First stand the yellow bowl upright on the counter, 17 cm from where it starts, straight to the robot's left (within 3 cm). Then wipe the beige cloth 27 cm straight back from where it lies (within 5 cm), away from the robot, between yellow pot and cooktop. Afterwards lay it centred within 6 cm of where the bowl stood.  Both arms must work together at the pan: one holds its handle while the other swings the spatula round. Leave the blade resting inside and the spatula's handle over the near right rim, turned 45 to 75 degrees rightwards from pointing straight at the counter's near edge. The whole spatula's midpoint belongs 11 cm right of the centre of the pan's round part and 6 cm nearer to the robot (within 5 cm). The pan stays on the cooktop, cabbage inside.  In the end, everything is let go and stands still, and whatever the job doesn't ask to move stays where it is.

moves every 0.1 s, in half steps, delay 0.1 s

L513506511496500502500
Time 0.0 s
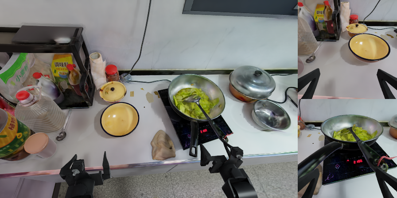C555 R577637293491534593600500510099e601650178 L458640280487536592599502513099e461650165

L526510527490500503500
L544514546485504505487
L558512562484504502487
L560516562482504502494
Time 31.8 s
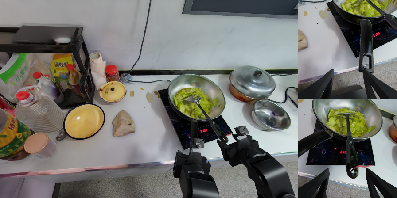C555 R588631296493568573592476531063e622639200 L546633282511573567599500484050e487639216

R505494509498498498500 L533482513498508500509
R506502503494498497500e525482510 L535482511498508500509e508474539
R506500505496498496500e531478515 L535482513498508500506e508470543
R509498507499498494500 L529478515502508502500
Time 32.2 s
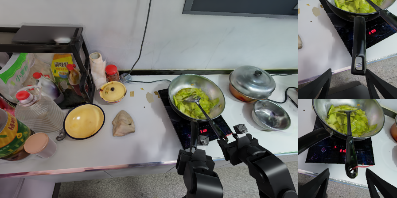C555 R589630297493570572591475533063e625637203 L551633283514575564598500479059e488637219

R505500507496498496500 L521484512500506502500
R501500506 L525488508498506502500
R503498506 L527482511500506500500
R506498505498498498500e527478511 L529480511500508500500e502468540
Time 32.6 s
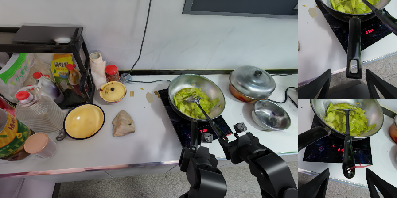C555 R589630297493571570591475534063e628634204 L554633283516578561597498476059e489634223

R504500502e525480510 L521482510e497472536
R508498505 L507480515508502505500
R501498506 L499492508
R502498504 L501494506
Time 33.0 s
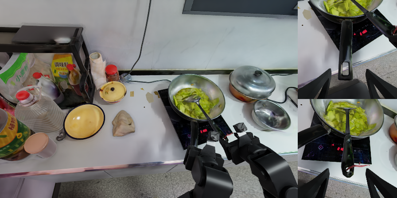C555 R590630297494571570590473535063e630633205 L557631284518577561596499473059e489632226

L499494506
L499494506
L501494506
L502494504
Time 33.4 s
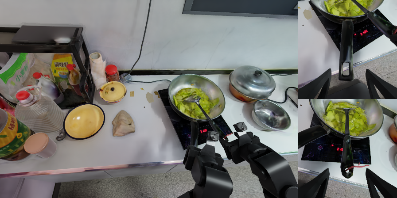C555 R590630298494571570590473535063e630633205 L556631284517577561597499474059e489632226

L502494504
L502494502
hold
hold
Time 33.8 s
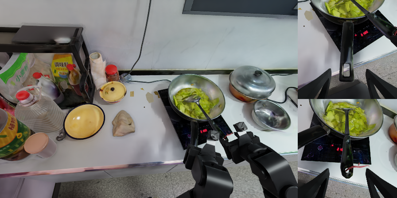C555 R590630298494571570590473535063e630633205 L556631284517577562597500474059e489631227

hold
R499508508500500500495 L501504506
R499514514500500500495 L501510510
R498530526498502500492 L504524518498500500494
R497542536498502500495 L506534525496500500494e490486517
R494546540498502500492e494496522 L503536526496500500492e488482523
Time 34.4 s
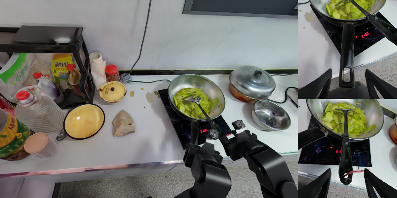C555 R590635304494571571591474534053e630632207 L558634288518576562596498474052e489630228

R497544532496502498495e498494518 L502524526
R500534524 L494530520
R505518515 L493528509
R503514512 L495524506e486486517
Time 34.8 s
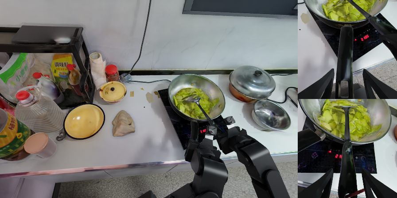C555 R589640308494572569591475534050e629632210 L559637292517576563596500474049e488628231

R501514512 L497520506e484482521
R499514510 L491512513
R498510504500500498460 L491510505498498502460
R494504501500500500460 L494510499496500502460
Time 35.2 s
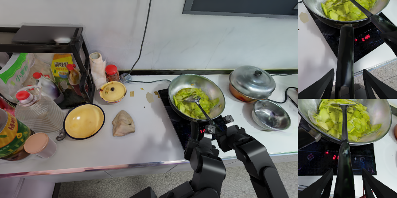C555 R590641310495572570591474533037e628632210 L559638293517576563596500474035e487626233

R496502500500500500472 L496508498498500500473
R496502500500500500480 L496506498498500500482
R496502500500500500480 L496508498498500500482
R496502500500500500480 L496506500498500500482
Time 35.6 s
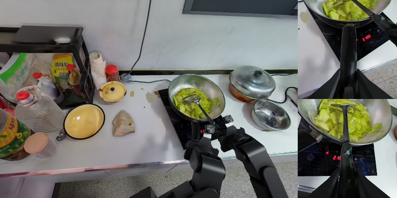C555 R590641310495572570591474533029e628632211 L559639293517576563597500474027e487626233

R496496500 L496508498
R496490500 L496506498
R498488500 L496506498e489484515
R498482500 L496506498e486480521
R500480500 L498504498
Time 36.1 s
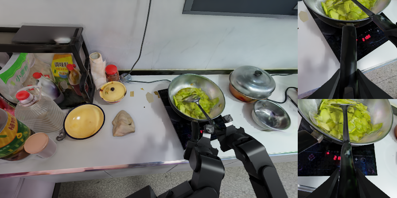C555 R589641310495572569591474533029e628632211 L559639293518576562596499473027e486625234

R500480500
R498484500 L498504498
R498484500 L500504496e495490510
R498486500e510492501 L502504496e495490510
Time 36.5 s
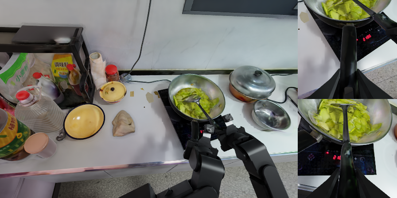C555 R589641310496573568591474533029e628632212 L559639293517576563597499474027e485623236

R498486500
R498486500
R504484500
R504488500
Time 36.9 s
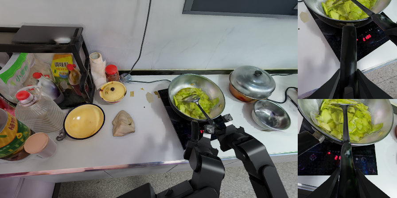C555 R589640310495573568591475534029e628631212 L559639293517576563596500474027e485623236

R502492502
hold
hold
hold
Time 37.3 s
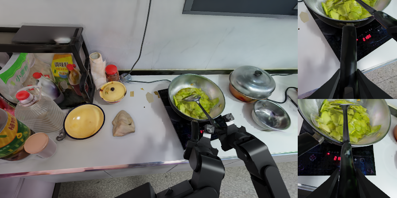C555 R589639310495572569591474534029e629631212 L559639293517576563596500474027e485622237

hold
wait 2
R512500503500492498490
R524498506500486498490
R559498518500480496490
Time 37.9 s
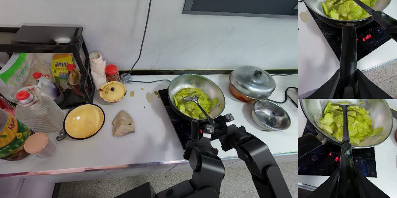C555 R588638310490571569588474540029e632628212 L559639293517576563596500474027e485622237

R578498530500472496490
R578502526499488494490
R579506532499490494490
R561510534500472498490
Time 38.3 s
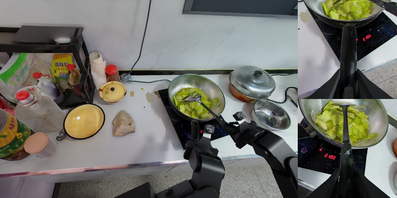C555 R599636314478570568578471555029e642618213 L559639293517576563596500474027e485622237

R554510527496482498490
R579512536494490495490
R564516540496474498490
R553512535496484498490
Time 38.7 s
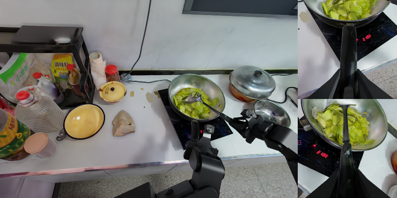C555 R604636319462569562562470572029e647609218 L559639293517576563596500474027e485622237

R572514543496490496490
R560524540498476496490
R554520543494486497490
R549518539494492499490
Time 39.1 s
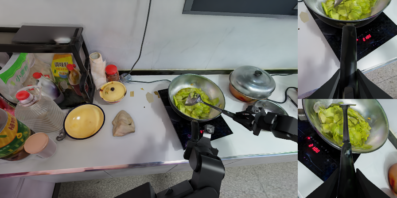C555 R615636328456569557552468579029e647599227 L559639293517576563596500474027e485622237

R535530529496488498490
R532532527494492499490
R518526522494492499490
R508524519494492499490
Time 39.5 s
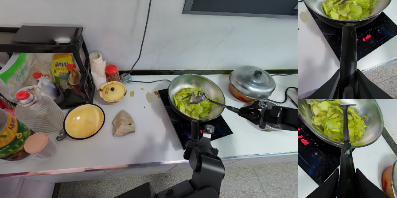C555 R621637333451569553543466584029e645590235 L559639293517576563596500474027e485622237

R503522512496496500490
R505522511494498499490
R505522509496496500490
R505520513496496498490
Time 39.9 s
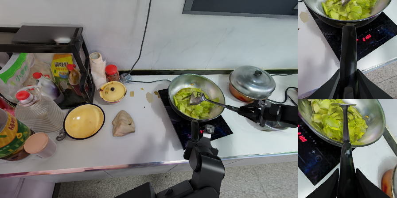C555 R622640335449570550539467586029e642585241 L559639293517576563596500474027e485622237

R503518512498494500490
R503520510496496500490
R503518506494500497490
R502516500494502497490
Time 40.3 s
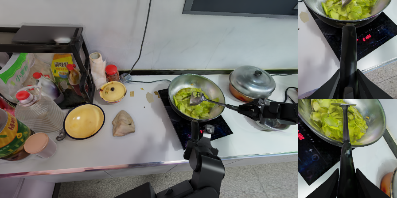C555 R623640337446569548536467587029e639580246 L559639293517576563596500474027e485622237

R498512498
R496510500
R494510499
R494510499
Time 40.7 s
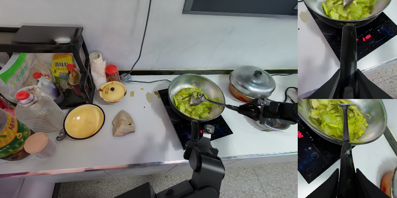C555 R623641337447570548536467587029e638580247 L559639293517576563596500474027e485622237

R496510500
R498506500
R498504500
hold
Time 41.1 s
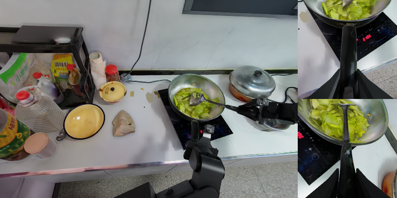C555 R623641337447570548536468587029e637580247 L559639293517576563596500474027e485622237

hold
R498502500500500500523 L500502500500500500525
R498502500500500500523 L500502500500500500525
R498500500500500500520 L498500500500500500521
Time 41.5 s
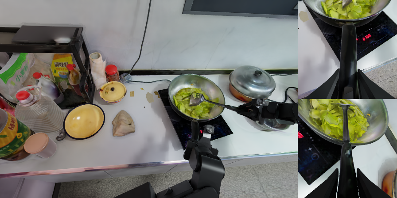C555 R622642337447570548536468588047e637580247 L559640293517577562596500473048e485622237

L500494502
L502494502
R504502498 L502494502
R504502498 L502496502
R509494489 L499486492
R516484481 L498476482
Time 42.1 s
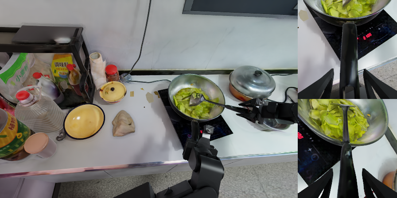C555 R623642337448571547536468588050e639580246 L558640292517578561597500474051e484622237

R526458464 L493448467
R543450448 L490430455e476458536
R534440439 L486414456508504499500e463400575
R512434439 L479400468512506501500
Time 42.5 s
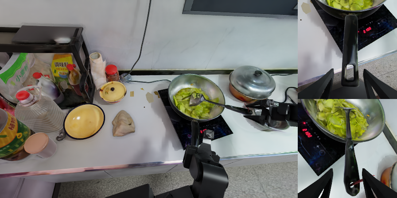C555 R628633329449571548538469587050e647582237 L555633283516580558597497478051e481614242

R488448455506494501500 L482416478514508503500
R489464467506494501500 L485430489517510508500
R496482482 L500484478500506500500
R503494490 L501498488502506504500
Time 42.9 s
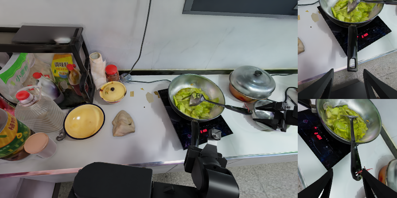C555 R626625323446569548536467587050e653585229 L552623279516578560597500474051e478593255

R507502495 L500486504
R505504494 L500486504
R505504494 L500486504
R505504494 L500488504
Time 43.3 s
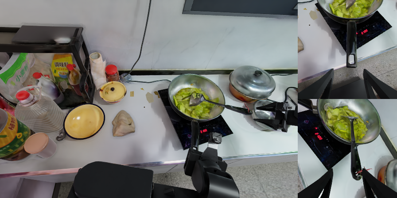C555 R626625322447570548536467587050e653585228 L552622279516578561597500474051e478592255

R504502496 L500490502
R504500498 L500496500
Re504490498
hold
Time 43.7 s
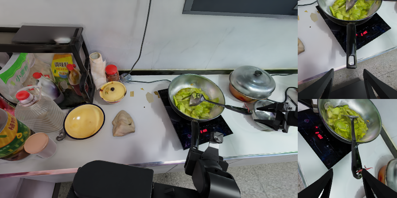C555 R626625322446569549536467587050e654585228 L553621279517577562597500474051e478591255

hold
R500496502
R498496502
R498496502
R498496502
R500496502
R500496502
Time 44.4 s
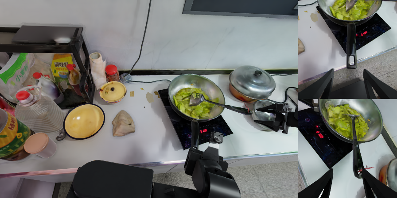C555 R627626321447570548536468588050e654584227 L552621280517577562597500474051e478591255

hold
hold
hold
hold
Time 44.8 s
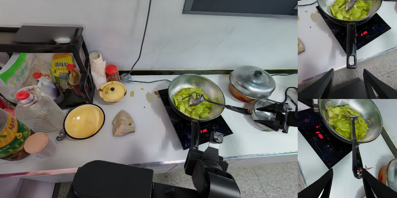C555 R627625322447570548536467588050e654584228 L552621280517577562597500474051e478591255

hold
hold
hold
hold
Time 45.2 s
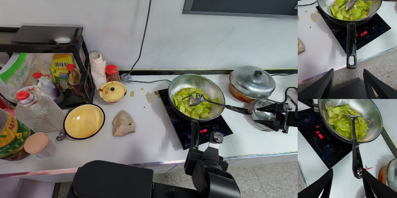C555 R627625322447570548536467588050e654584227 L552621280517577562597500474051e478591255

done
